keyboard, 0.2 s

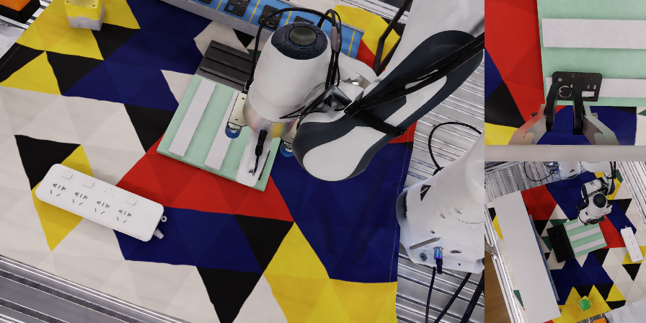R 147 692 374, 0 100 -1, 29 1 96, 15. Camera 743, 16 87 46, 98 -18 0

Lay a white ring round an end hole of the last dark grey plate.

> f5 s2 x5
